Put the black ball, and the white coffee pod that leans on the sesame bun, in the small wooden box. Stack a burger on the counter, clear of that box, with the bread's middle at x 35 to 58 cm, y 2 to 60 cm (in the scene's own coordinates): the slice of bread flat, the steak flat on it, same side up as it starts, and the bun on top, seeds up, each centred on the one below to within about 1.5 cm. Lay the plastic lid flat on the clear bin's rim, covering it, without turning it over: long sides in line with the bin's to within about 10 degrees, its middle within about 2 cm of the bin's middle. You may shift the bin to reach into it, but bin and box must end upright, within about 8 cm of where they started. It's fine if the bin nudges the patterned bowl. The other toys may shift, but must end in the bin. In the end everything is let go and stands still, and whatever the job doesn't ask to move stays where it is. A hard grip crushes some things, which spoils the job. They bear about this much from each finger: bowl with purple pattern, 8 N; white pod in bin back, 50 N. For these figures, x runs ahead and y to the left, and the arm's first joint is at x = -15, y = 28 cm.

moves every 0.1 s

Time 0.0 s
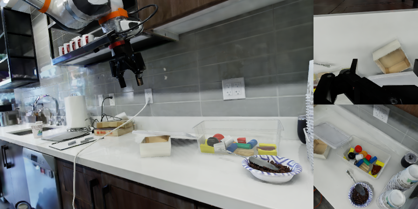C503 R479497410514598516425499567088e386422313

R507504502500504501460
R515508505500508501460
R527514509501514503460
R538519513501519503469
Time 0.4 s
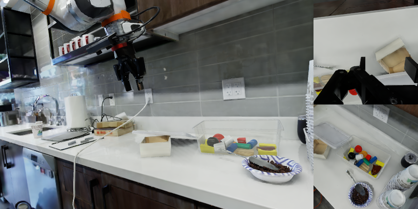C503 R482499410514598516431498572061e388421316

R533515513501515503478
R536516515501517503487
R538516517502519504500
R533512516502516503500
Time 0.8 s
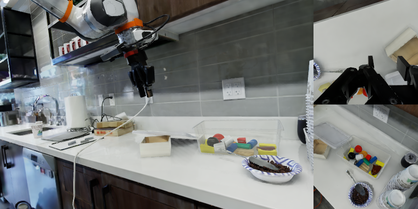C503 R491505413514598514444497582043e395420323

R536515517502518504500
R539517518502520505500
R534514516503517504500
R537516517503518504500
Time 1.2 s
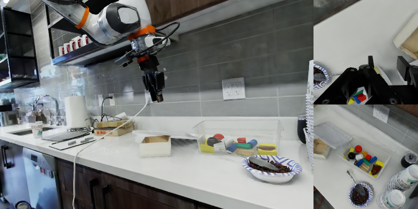C503 R500509415513598512457495590043e401420330

R540517518503520504500
R534513516502517504500
R537515518502518504500
R539517519503520505500
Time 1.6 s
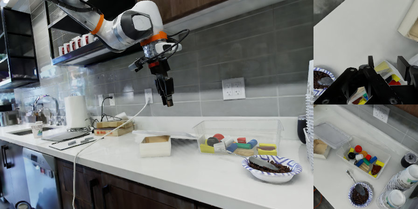C503 R509514418513599511472493596043e409422337

R534514517503517504500
R537517517503518504500
R540518518503520504500
R534515516502517504500
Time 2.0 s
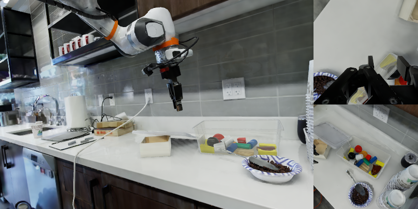C503 R520520422511599511492490599043e419426345

R537517518502518504500
R540519518502520505500
R534515516502517504500
R536517516502518505500
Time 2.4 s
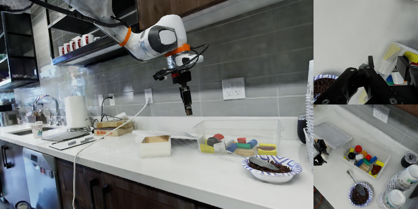C503 R529524425511599511507488599043e426430350

R537519517502520506500
R531515514502517506500
R533516514501518506500
R532516514501517506500
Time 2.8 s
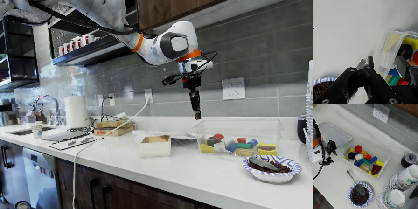C503 R538530428510599511524487596043e434436356

R530514514501517506500
R522511512501512505500
R519509510500511505500
R516508509500510504500
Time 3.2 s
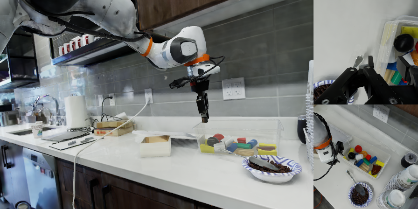C503 R546534430509599511536487592043e440442361

R514506508501509504500
R512506508501508504500
R510505506501508504500
R509505505500507504500
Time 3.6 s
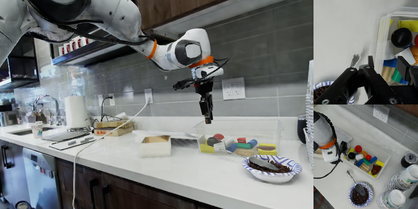C503 R550536432509599511544486589043e443447363

R509504505500507504500
R508505505500506504500
R507504505501506504500
R504503504501504504500
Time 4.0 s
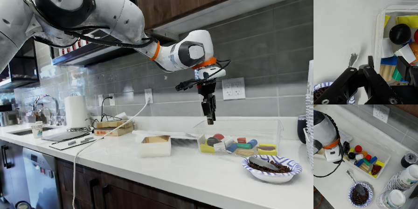C503 R553537433509599510548487587043e445449364

R502502503500503504500
R500500502500502503500
R499500502500502503500
R498500502500502503500
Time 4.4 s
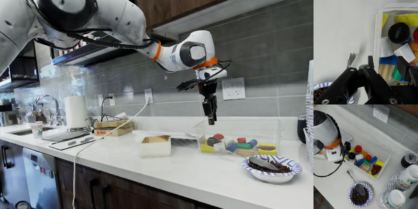C503 R553537433508599510549487586043e446451365

R497500501500502503500
R498500501500502502500
hold
hold
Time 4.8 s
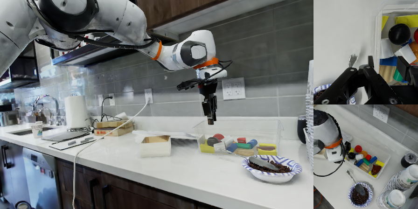C503 R553537433506599510550488586043e447451365

hold
hold
hold
hold
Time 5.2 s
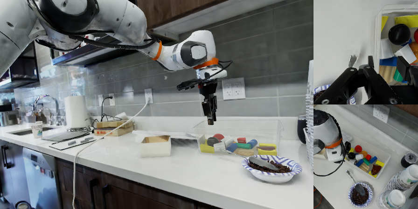C503 R553537434506599510551488585043e447451365

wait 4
R498508498
R497515497
R497517496
R498519497
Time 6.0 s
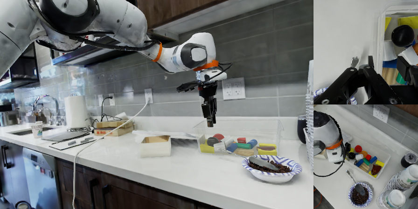C503 R552540433505599509551490585043e447452366

R499518499
R500516500
R500512500
R501511501
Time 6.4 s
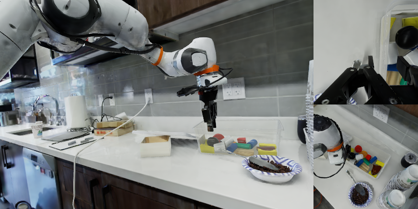C503 R552544432505600509551490585043e447453366

R501511501
R501511502
R501511502
R501509502
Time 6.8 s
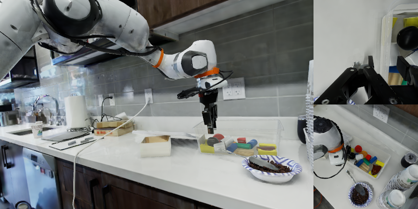C503 R552547433505600509551490585043e448454366

R501506502
R501504501
R501502501
R501502501
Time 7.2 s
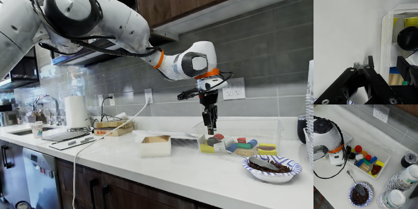C503 R552547433505599509551490585043e448454367

R500502501
R499502501
R498501500
R497499500
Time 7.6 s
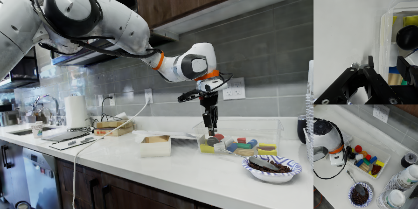C503 R553549433507599510551488585043e448454367

R497497499
R497496499
R497496499
R498498500
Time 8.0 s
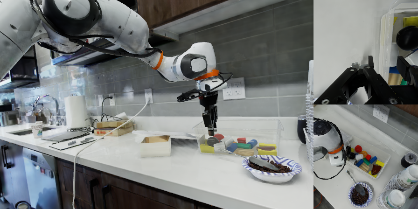C503 R552548433507599510551488585043e448453366

hold
hold
hold
hold
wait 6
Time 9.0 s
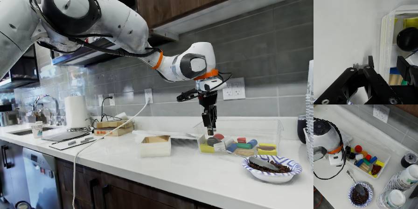C503 R552548433506599510550488586043e447453366

R501500500500500500460
R501500500500500500460
R501500501500500500460
R501500501500500500469
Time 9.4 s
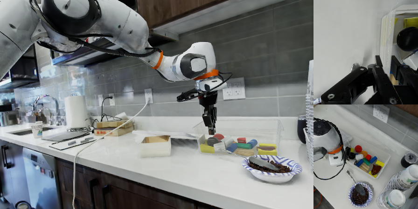C503 R552548433506599510551488585021e447453366

R501500501500500500479
R501500500500500500488
R501500500500500500491
R501500500500500500491
R501500500500500500491
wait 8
R499500500
R496500500
R490500499500502500491
R485500499500503500491
R479501498500504500491
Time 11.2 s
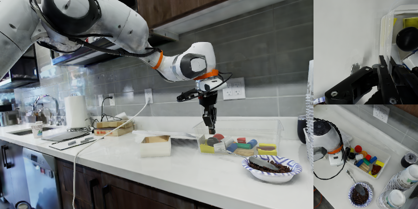C503 R552548433506599511551488585009e447452366

R473501498500506500491
R467501497500507501491
R464501496499507501491
R463501495499507501491
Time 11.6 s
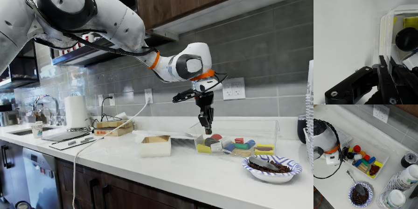C503 R548548434507599511554487583009e445450366

R465501494499506501491
R469501492499506500491
R472501491499505500491
R474501491498505500491
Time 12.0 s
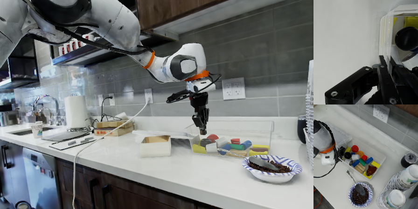C503 R543548434507599512556487582009e442446365

R475501491498505500491
R478501492498505500491
R478501491498504500491
R478501491498504500491
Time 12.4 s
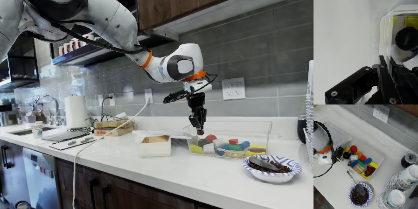C503 R540548434507599512558487581009e440445364

R480502491498504500491
R482501492498504500491
R485501492498503500491
R486501492498503499491
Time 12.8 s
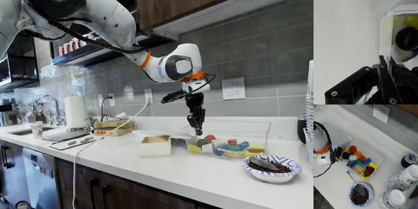C503 R539548434506599512558487580009e439444364

R487501493498503499491
R487501493498503499491
R488501493498502500491
R491501493
